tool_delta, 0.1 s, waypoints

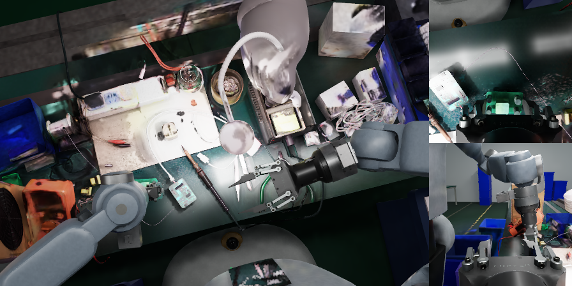R 49 931 64, -92 17 -34, -35 0 94, 54. L -170 1093 100, -1 98 20, -100 1 -8, 62. Camera 1108, 0 98 19, 100 0 0

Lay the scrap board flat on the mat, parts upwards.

R500500500500499500501 L501504507499500500460
